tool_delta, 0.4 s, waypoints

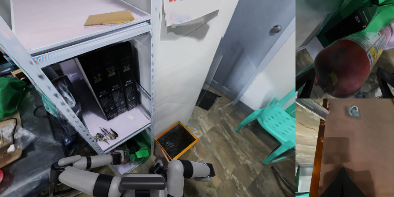R 125 1214 331, 44 82 36, -64 1 77, 0. L -213 1056 392, -2 82 58, -3 57 -82, 89. Camera 1579, -1 76 64, 100 2 0

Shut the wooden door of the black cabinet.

R476491522502496504500
